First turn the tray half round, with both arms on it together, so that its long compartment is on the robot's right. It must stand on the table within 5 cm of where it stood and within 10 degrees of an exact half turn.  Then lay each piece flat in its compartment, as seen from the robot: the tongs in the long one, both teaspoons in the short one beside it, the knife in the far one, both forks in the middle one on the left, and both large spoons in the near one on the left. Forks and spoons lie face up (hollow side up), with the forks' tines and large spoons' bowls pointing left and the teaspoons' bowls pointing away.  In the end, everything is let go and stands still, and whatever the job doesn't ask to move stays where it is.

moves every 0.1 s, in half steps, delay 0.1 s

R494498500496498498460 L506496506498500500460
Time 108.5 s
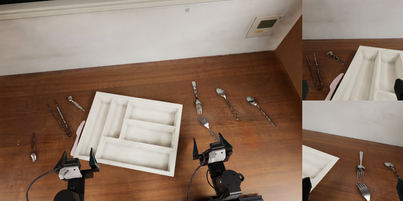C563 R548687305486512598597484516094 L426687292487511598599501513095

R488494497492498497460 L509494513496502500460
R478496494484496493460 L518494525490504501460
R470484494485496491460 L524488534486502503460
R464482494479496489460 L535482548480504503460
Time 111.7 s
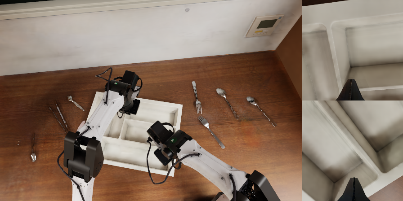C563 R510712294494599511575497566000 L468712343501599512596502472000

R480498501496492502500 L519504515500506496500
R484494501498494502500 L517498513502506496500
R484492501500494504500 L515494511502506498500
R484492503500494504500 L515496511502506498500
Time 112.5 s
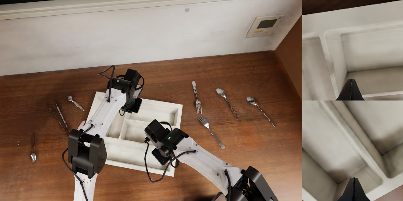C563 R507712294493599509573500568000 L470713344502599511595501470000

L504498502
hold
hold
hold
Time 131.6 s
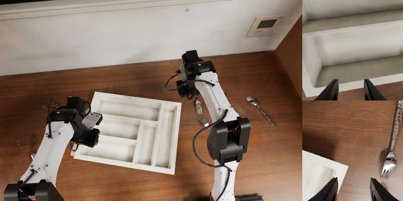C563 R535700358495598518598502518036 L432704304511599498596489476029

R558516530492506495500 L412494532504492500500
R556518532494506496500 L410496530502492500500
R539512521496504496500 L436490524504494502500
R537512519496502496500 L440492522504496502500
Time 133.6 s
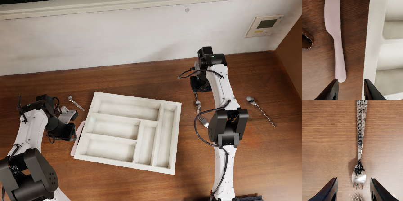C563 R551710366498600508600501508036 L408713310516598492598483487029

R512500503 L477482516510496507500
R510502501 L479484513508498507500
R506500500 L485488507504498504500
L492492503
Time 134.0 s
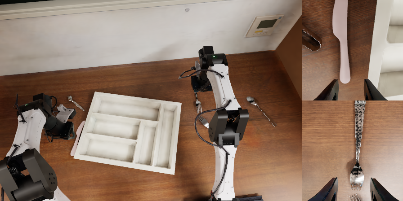C563 R551710367498600508600501509036 L406712312515599495598484488029

L494494500
L496496498
L498498498
hold
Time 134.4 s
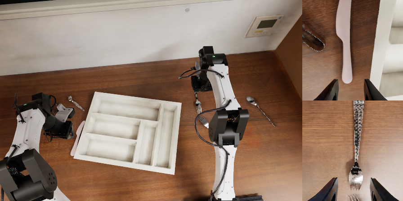C563 R552710367499600508600501509036 L405711312514599496598485488029

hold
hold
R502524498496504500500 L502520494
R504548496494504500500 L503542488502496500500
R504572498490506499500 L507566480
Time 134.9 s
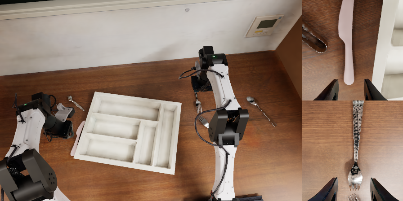C563 R552710367499600509600500509036 L404712313513599498598487488029

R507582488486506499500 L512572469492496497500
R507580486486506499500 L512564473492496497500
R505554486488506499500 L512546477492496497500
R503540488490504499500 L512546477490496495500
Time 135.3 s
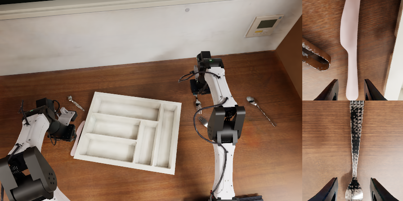C563 R553721368500600505600500508036 L404720313512599500599488488029

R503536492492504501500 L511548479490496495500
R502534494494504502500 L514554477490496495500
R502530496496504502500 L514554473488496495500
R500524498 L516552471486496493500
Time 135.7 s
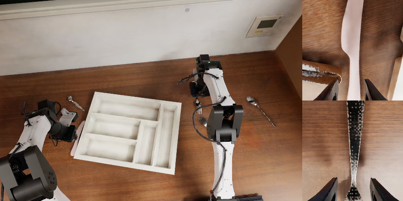C563 R553726367500600501600500508036 L404724313511599502599489488029

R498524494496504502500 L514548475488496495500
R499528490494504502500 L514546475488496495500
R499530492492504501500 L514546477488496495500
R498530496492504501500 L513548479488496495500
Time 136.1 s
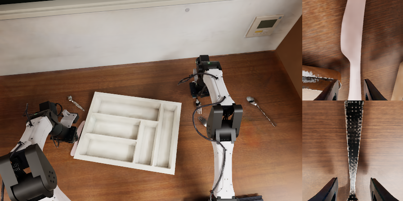C563 R553728368500600501600500508036 L404726313511599502599489488029

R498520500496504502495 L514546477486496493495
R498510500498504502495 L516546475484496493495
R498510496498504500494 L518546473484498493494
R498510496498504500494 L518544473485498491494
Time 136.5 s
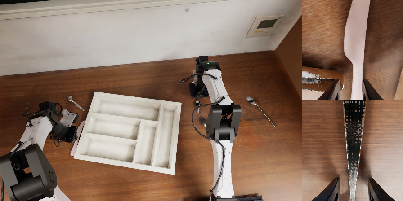C563 R553730368500600501600500508031 L403726314510599503599490488025

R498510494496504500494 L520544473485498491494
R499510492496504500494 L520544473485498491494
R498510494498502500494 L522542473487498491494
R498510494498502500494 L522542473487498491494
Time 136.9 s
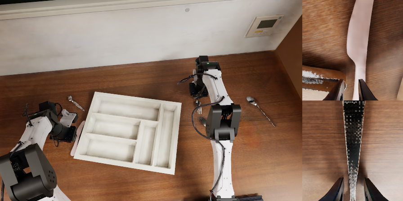C563 R553730368500600501600500507022 L403726314509600503599491489016

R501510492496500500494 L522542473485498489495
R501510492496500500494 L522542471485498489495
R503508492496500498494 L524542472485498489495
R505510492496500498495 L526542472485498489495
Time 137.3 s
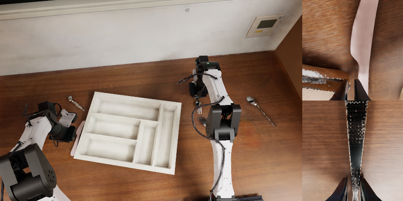C563 R552730368498600501600502506014 L402726314509600503599492489007

R505510492496500496495 L526542472485498489495
R505510492496500498495 L528542472485498489500
R505510492496500498495 L528540472487500489500
R505510492496500498495 L528542472487500489500
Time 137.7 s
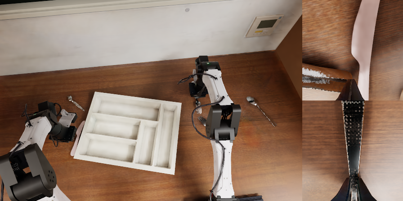C563 R552730368498600501600502506008 L402727314508600503599492490000

R505510492496498498495 L528542472485500489507
R505510492496498498507 L528542472485500489500
R505510492 L528542472487500489500
R505510492 L528542472487500489500
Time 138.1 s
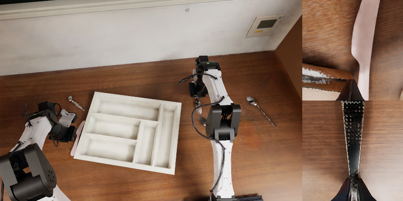C563 R552730368498600501600502506008 L402727314508600503599492490000

R505508492 L528542472485500489500
R505508492 L528542472485500489500
R504508494 L528542472487500489500
R504508494 L528540472487500489500
R504508496 L528542472485500489500
R504508496 L528542472485500489500
R504508496 L528542472487500489500
R504508496 L528540472487500489500
R504508496 L528542472485500489500
R504508496 L528542472485500489500
R500500500500500500500 L500500500500500500500
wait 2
L504502500
R499482510506500500490 L504486500500500500490
R501464518510498501492 L504470500
R497438508510498501493 L499446510
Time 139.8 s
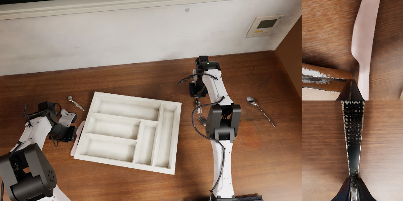C563 R552730368498600501600501506008 L402726314509600503599492490000

R496414500510498501493 L492426524
R491398491520494505493 L490428529508488505500
R485382491532490508493 L490444523508476505500
R480372495547484513493 L493460508502466502500
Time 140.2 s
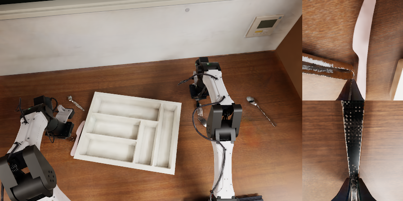C563 R553729364500600498600500506008 L401719316509600502599491492000

R476366500557478518493 L491460507502462504500
R474374496557472520493 L487460509504460504500
R475388490555470522493 L485460509502458506500
R475398490553470524493 L483462507502456504500
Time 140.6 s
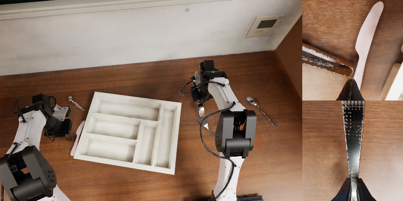C563 R552719361496598521599501514008 L400716316509600501599491508000

R473402488553468524493 L479464509502456506500
R468398492554466524493 L480468505502454506540
R466396492554466524493 L480470505502454506540
R466396492557464522493 L480474503500454504537
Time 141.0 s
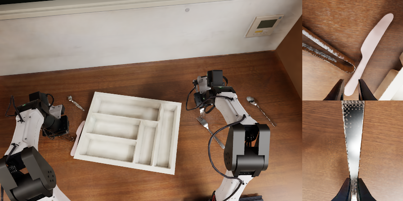C563 R552715358486590540597503526008 L398714317507600502596493528028

R466398492557464522493 L478474504500456504516
R467400488557464522493 L478476504500456504508
R465400488557462522493 L478482502498456504500
R463398485557462522493 L480486503498456504500
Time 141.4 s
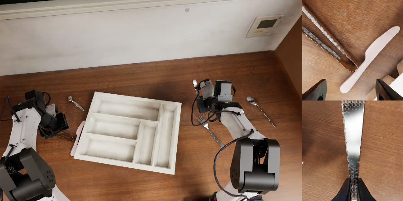C563 R551710355474577558593503537008 L396711317505600503588494547054

R463398485557462520493 L478490502496456504500
R463398481557460520493 L478494500496456502500
R463400479557460520493 L478496500494454502500
R464400475557460518493 L478496500494454504500
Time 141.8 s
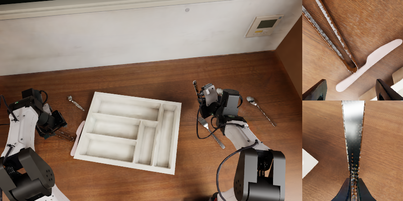C563 R549704353462560570588499548008 L393709318504600503577495564054

R462400471557460518493 L478496502496456504500
R462400469557460518493 L476496502496456504500
R462400465557460518493 L474498500496456504500
R463406461553460516493 L476502500496456504500
